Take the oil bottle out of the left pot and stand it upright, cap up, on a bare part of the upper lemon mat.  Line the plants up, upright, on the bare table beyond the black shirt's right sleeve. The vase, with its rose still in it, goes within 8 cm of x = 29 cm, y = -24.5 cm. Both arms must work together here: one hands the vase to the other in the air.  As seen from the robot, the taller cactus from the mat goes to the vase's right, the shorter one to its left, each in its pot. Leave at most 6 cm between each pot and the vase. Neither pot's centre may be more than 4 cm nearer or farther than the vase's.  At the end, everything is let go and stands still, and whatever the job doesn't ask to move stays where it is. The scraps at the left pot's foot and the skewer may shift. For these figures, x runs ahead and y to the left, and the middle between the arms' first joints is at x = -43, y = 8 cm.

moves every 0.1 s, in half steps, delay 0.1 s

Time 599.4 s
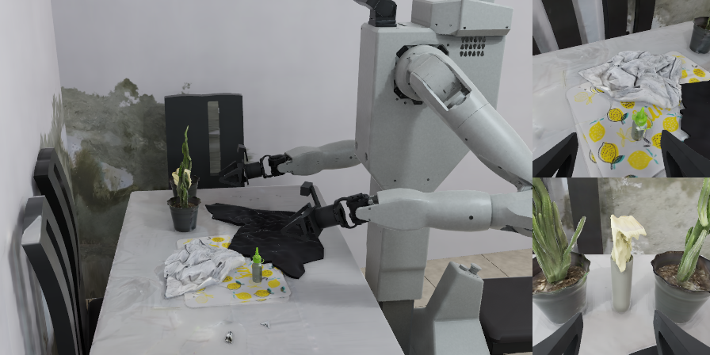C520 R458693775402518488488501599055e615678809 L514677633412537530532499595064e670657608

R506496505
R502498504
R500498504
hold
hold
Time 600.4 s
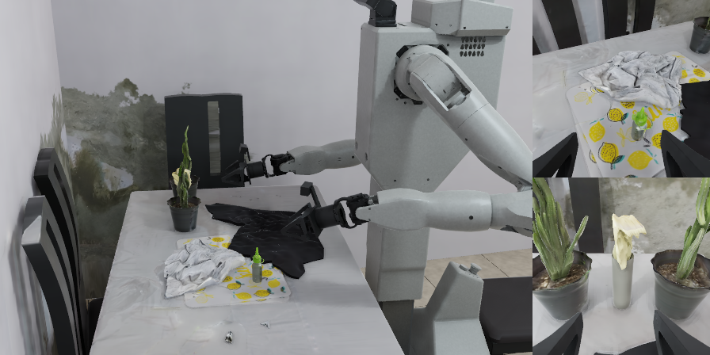C520 R459693775402518488488500599055e617678810 L514677633412537530532499595064e670657608

hold
hold
hold
hold
hold
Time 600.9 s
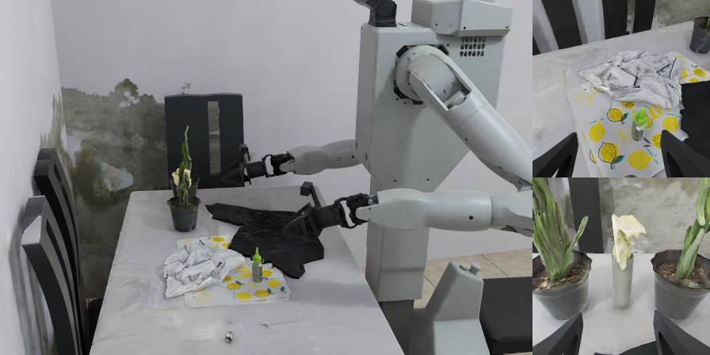C520 R459693775402518488488500599055e617678810 L514677633412537530532499595064e670657608

done
